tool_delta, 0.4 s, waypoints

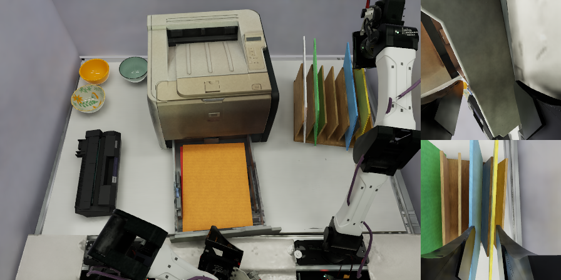R 453 694 658, 22 75 62, 97 -21 -9, 26. L 12 906 192, 27 55 79, -19 84 -52, 65. Camera 958, 0 87 50, 100 0 0

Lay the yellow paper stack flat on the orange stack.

R493510501496496501501 L503513494494502498498
